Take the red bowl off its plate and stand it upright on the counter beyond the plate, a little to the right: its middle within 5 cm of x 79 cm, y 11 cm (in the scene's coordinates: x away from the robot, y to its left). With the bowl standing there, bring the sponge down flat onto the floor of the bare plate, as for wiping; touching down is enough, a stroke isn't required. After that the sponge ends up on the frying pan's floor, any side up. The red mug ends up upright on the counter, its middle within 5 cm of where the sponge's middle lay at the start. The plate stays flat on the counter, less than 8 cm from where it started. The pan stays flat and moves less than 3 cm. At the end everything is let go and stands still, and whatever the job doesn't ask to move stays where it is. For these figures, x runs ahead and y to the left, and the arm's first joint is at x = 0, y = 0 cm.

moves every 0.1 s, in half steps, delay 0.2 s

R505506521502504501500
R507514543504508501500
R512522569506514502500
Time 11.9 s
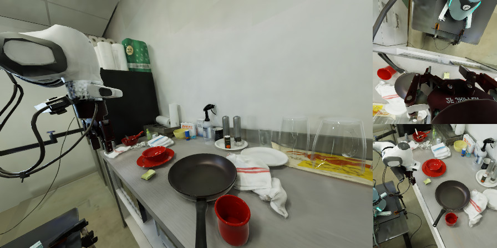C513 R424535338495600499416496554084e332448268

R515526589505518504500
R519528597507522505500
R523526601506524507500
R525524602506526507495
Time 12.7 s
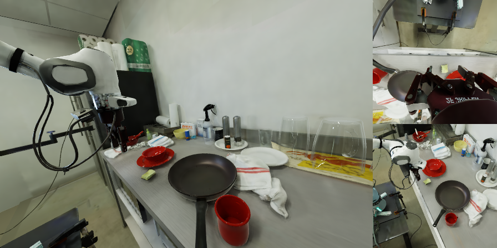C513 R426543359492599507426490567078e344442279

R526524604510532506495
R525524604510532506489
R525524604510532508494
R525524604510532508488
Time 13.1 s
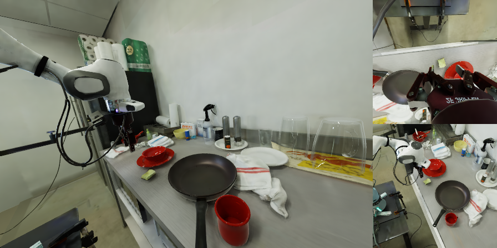C513 R429547372491599512437485577068e352441288

R526524604510532508492
R526526604510532508489
R526528604510530506495
R525532604509530505491
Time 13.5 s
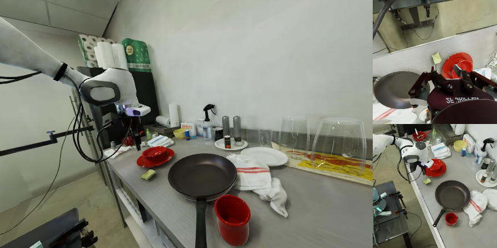C513 R431551385490598519450479584055e359441296

R523534603509528505495
R521536602509526505492
R522536600509526505500
R518526576507520505500
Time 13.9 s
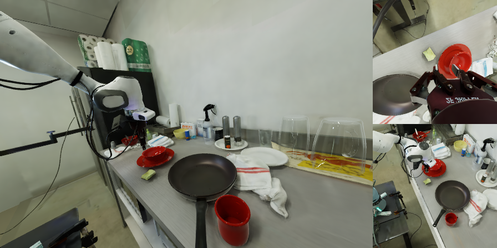C513 R433556398491597524462474589045e365442305

R517526567507516505500
R516524560505514504500
R513522556505514504500
R512520552506512502500
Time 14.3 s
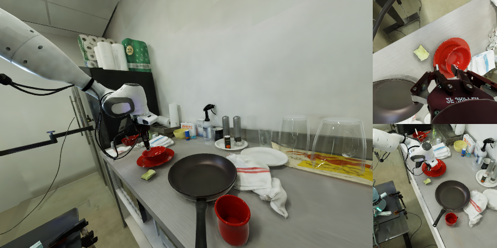C513 R434562408491596527471471591041e370444313

R508518546506508502500
R507516537504506501500
R507514533504506501500
R508512531504506501500
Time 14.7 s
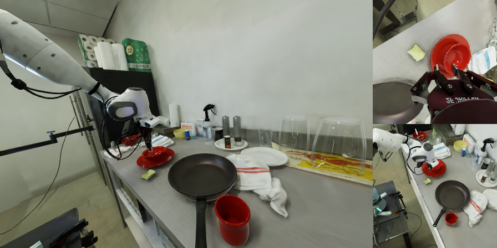C513 R435566413491595528474470592041e373446317

R506512530
R506512530
R504508527
R506502524
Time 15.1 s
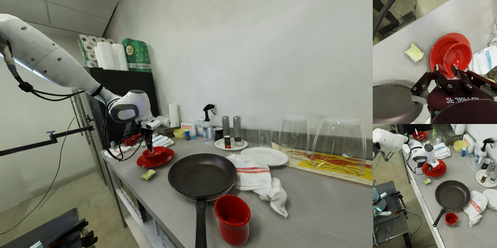C513 R435568415491595529475470592041e374447319

R505498521
R505496519
R504494517
R504494517
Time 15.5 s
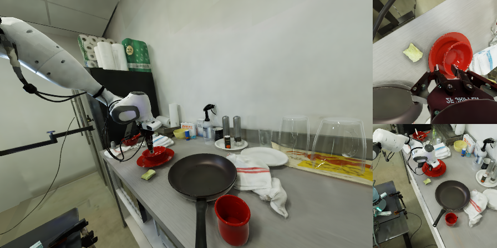C513 R435570416491595529475470592041e375448321

R503496514
R503498510
R502500505
hold
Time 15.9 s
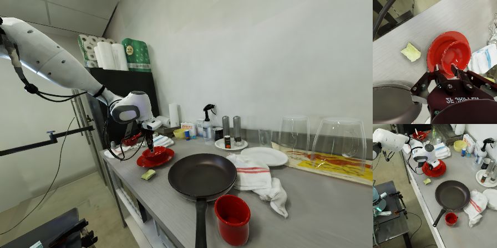C513 R436569417491595530477469592041e375448321

hold
hold
hold
hold
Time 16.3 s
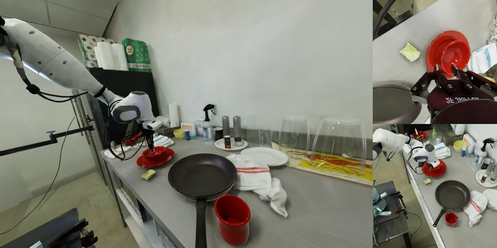C513 R436569418491595530477469592041e375448322

R491526501
R483552504
R484550502
R484560502
R486558503
R488554504
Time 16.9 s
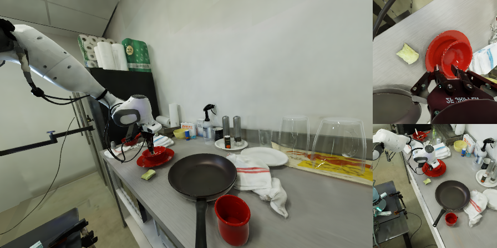C513 R435574420491595530479468592041e377450324

R490544503
R493536502501494498500
R497528503501494498500
R499524504501494498500
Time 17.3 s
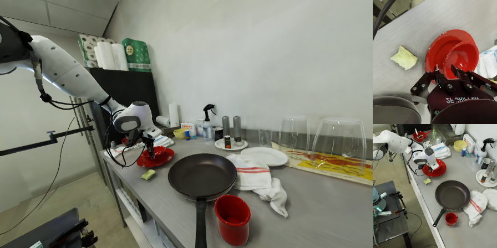C513 R433582421491595530480469593041e379452328

R499520504501494498500
R500520506501494498500
R500518506501494498500
R500518506501494498500
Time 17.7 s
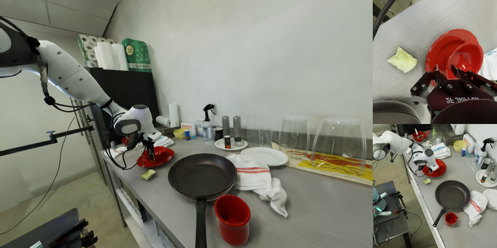C513 R433586421491595529480469593041e380454330

R500512504503494499500
R500508504503494499500
R501502503503494499460
R502500501501494498460
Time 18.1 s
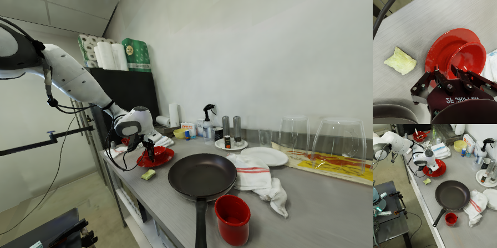C513 R432588422491595529480469593041e381455332

R502498501501494498460
R503500499501494498470
R501500498501496498480
R501500498501496498489
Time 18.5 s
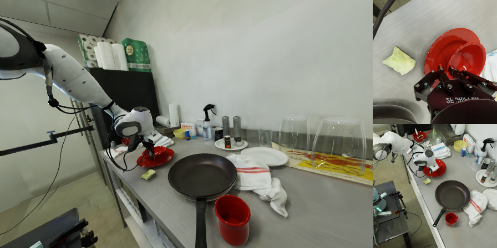C513 R432588422491595530478469593011e381455332

R501502498500498500491
R501502498500500500491
R501502498500500500491
hold
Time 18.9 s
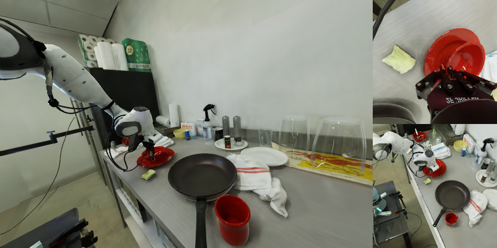C513 R433588422491595530477469592009e381455332

R501478498
R503456499
R525432503
R543412506
R562416507
R574428507
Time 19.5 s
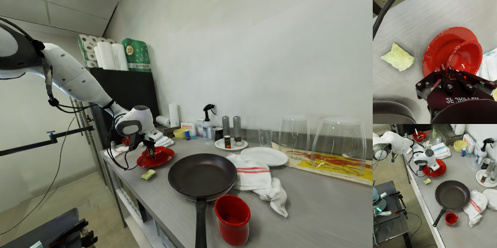C513 R434585424492595531476468592008e381455331

R580448509
R586466511495502502492
R589484515495502502492
R594496519495502502492
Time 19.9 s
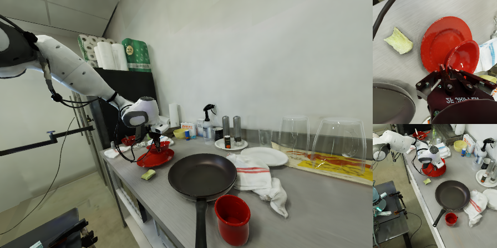C513 R445575426492594532476467591008e382455330

R595500521494502504492
R598500525493500502492
R598498525493498502492
R600498525495498502492
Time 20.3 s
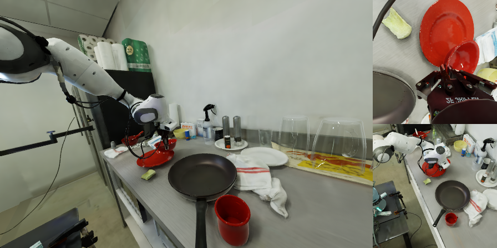C513 R457574428492594532477467592008e388459333

R598502523
R600506523
R597518520494498500492
R588526521494498500492
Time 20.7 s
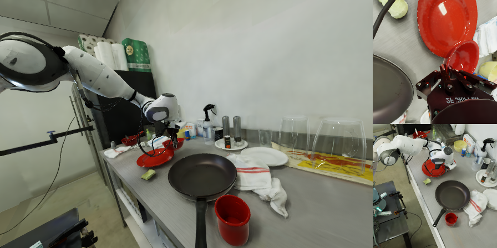C513 R472575432491594532478466592008e396468338

R566522517494498500492
R547530512494498500492
R534532507494498500492
R525530503496498500492
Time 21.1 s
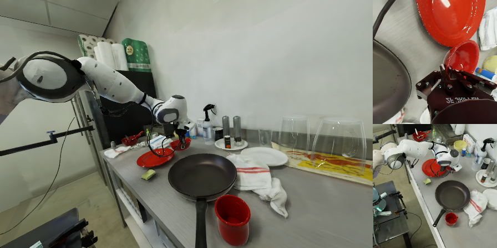C513 R481580434492594532478467592008e402476341

R522524500
R518512498
R515506499
R510508497
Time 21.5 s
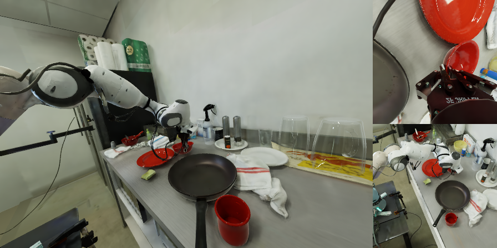C513 R484586435491594532478467592008e404481343

R508514497
R506520496
R504524495
R503526497
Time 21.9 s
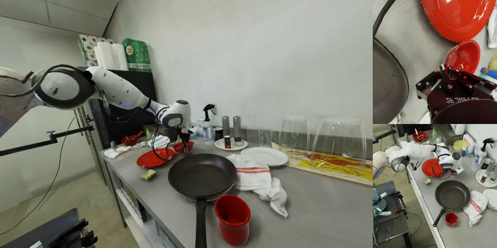C513 R485587436492594532477467592008e405482343

R503524497
R503518499
R503514499
R503510499
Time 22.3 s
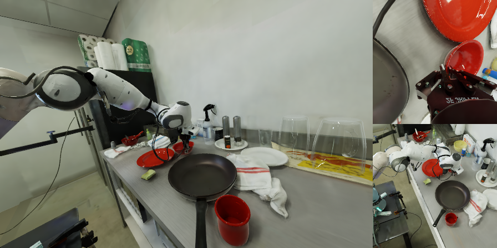C513 R485588435491595531477467592008e405483344

R504510500
R504508500
R503508499
R503506499
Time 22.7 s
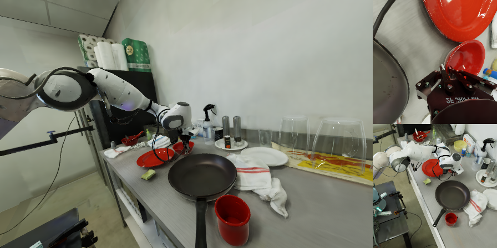C513 R485589435491595531477468592008e406483344

R503506499
R503506499
R501506498
R501506496
R501506496
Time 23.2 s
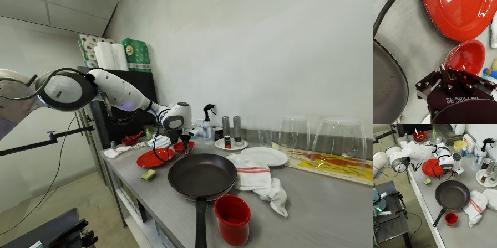C513 R485589435491595531477467592008e406484344

R500506496
R500502494496500500528
R501496492496500500528
R501496492496500500527
R502488494497500501519
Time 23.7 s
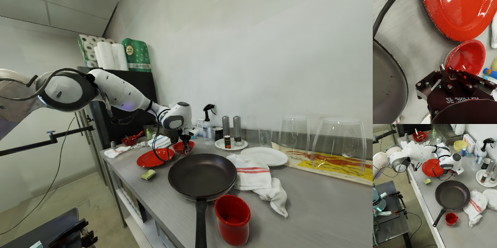C513 R485590435491595531477468592013e406484344

R502478494500502500510
R502470494
R502448488
R503426482
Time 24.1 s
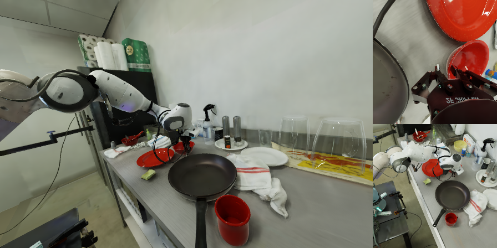C513 R486591435491595530476469592036e406485344

R492398465497498501500
R480378447496494500500
R455384433494488500500
R432402420490482498500
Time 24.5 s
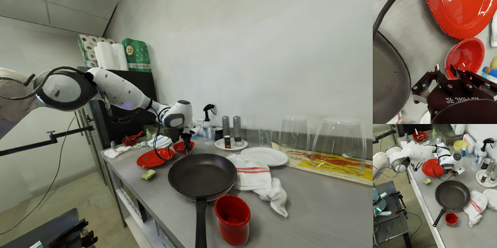C513 R488583434492595531475468592036e405481342

R409428414488476498500
R397446411486474497500
R388460412484470496508
R385466413485468494508
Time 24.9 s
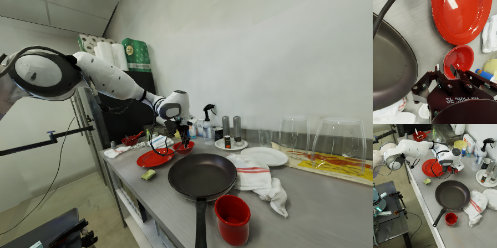C513 R483574428492596527467471590036e401472338

R385470413486466492513
R389470415486466491506
R393470416487466489513
R395472417487466489507
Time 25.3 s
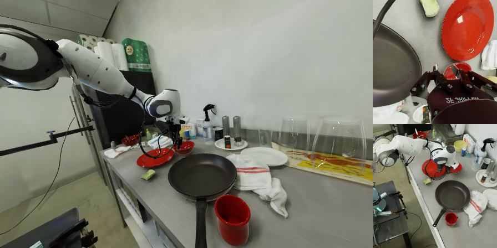C513 R471572419490598519452479585048e394463333

R395472417489466489513
R397472418489466489506
R397474418492466488512
R399476418492468488505
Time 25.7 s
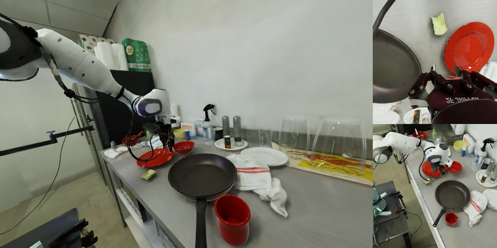C513 R458572411492599510436487576062e387456329

R399482418492470488509
R402484422493472491500
R422484436497480492500
R432490442498484493500
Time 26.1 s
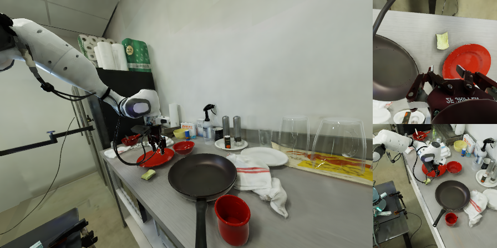C513 R446571403495600502424495565072e379450323

R442494446500486494500
R445498449500488496500
R450498453500490496500
R459500461500494496500
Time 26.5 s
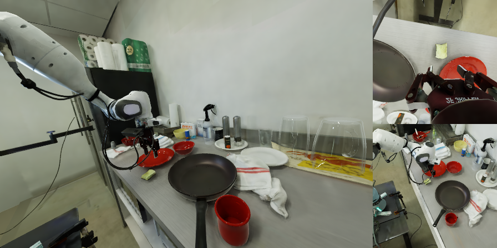C513 R438572398498600499418499558074e375447319

R467500468501496496500
R472500472
R476500474
R476500474
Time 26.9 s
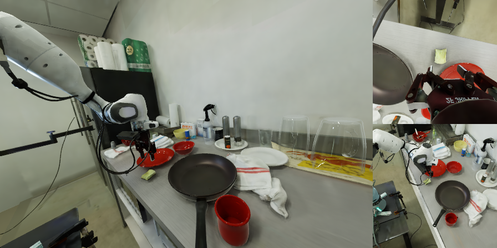C513 R434575395498600498416500555074e373446317

R477500476
R479498477
R482492480
R484488481
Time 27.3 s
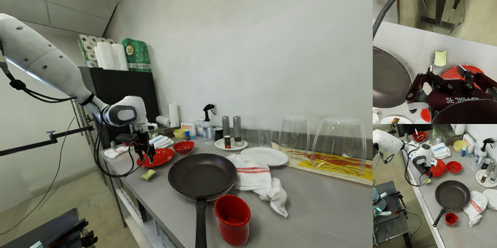C513 R433577394498600498416500555074e373446317

R485486484
R485486484
R485486484
R487486484
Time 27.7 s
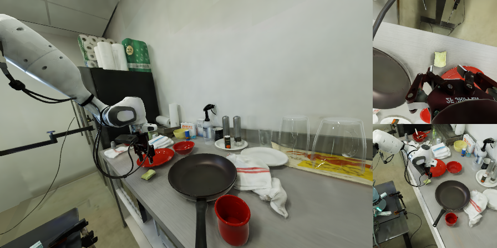C513 R433578393499600498416500554074e373446317

R491486486
R495490490
R500496494
R503500497
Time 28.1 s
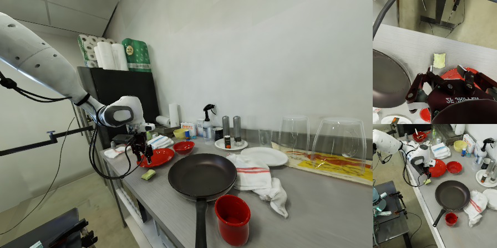C513 R431576392499600499416500554074e371445315

R504504501
R505506504
R504504506
R502504505
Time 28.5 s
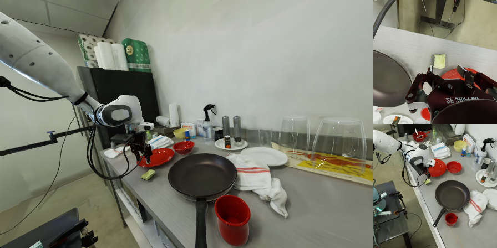C513 R430576391500600499416500554074e370444314

R502504505
R503504503
R505504504
R505504504
R505504504
R505502504
R505500504
R503498503
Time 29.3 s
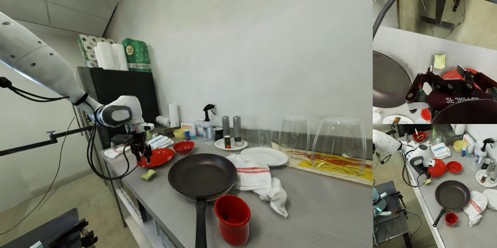C513 R430576391500600499416500555074e370445314

hold
hold
hold
hold
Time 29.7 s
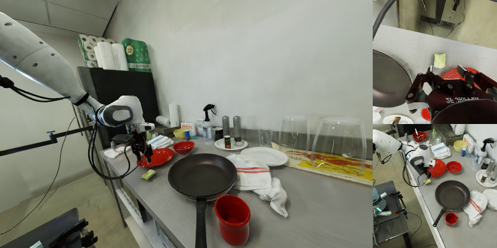C513 R431576391500600499416500555074e371445315

hold
R507526494
R512552490
R514550491
R511560494
R506558496
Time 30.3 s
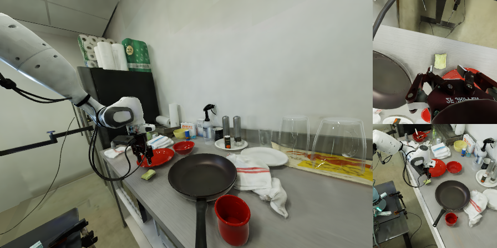C513 R432579391500600499417500555074e372445316

R505556498
R503546497
R503540497
R503532497
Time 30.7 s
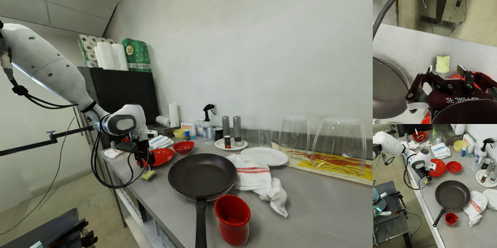C513 R432587391499600498417501556074e375448321

R503526497
R503522497
R503520497
R503520497
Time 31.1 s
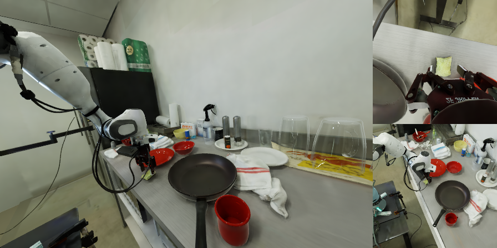C513 R432592391499600498417501556074e378450324

R503518497
R503514497
R503508497
R503504497503496499460
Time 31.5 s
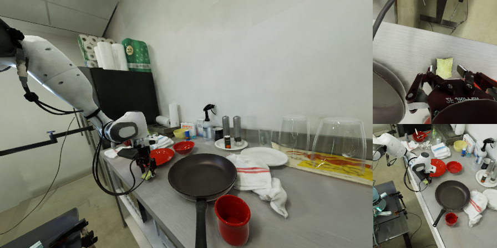C513 R432595391499600498417501556074e379451325

R503500497503496499460
R503500497503496499460
R502500494502496501460
R500500494502498501460
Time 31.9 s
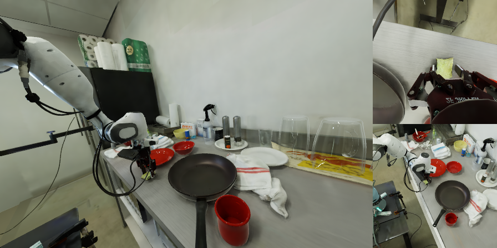C513 R433596391500600498417501555058e379451325

R500500496502498501460
R495500496502500501460
R493500497500500500460
R492500499
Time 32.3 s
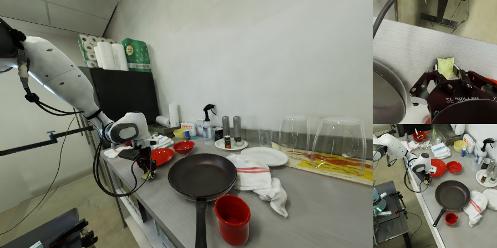C513 R434596390500600499416501554047e379451325

R493498502
R496498500
R497498501
hold
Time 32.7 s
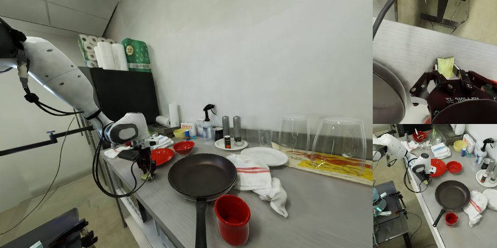C513 R433596390500600499416501554047e379451325

hold
hold
hold
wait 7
R499474497
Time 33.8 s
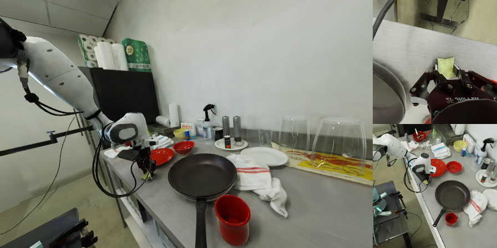C513 R433596390500600499416501554047e379451325

R499450497
R496426516
R494410532
R491422557
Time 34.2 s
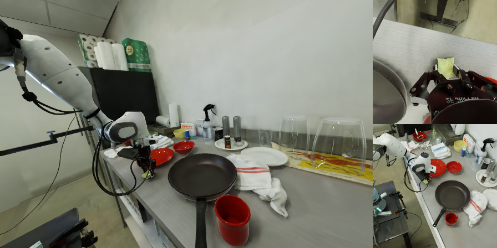C513 R433593391501600500416501555047e378450324

R494440577
R495466590
R500486596
R503502600494498504490
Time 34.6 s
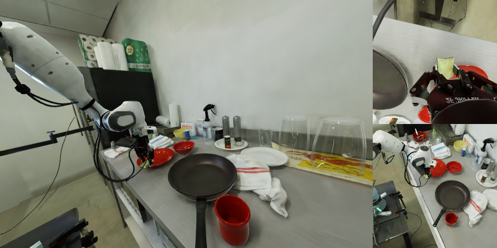C513 R432581398501600501416500555047e374448321

R507514604494498504490
R508522608494500504490
R509524611495500502490
R508526612493500502490
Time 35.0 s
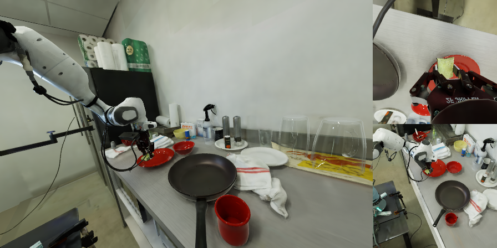C513 R430578411501600502416500554047e375450325

R507530610493500502490
R509540606493500502490
R509550600493498502490
R512546575493498502490
